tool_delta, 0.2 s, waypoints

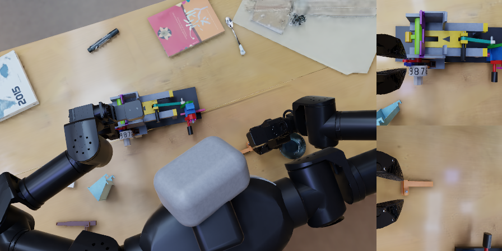R 219 1356 161, -34 93 -12, -35 -1 94, 34. L -223 1245 192, 11 99 2, 21 -1 -98, 16. Camera 1403, 0 99 16, 100 0 0

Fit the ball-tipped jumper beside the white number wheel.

R498494499500499500501 L500501501500500501501
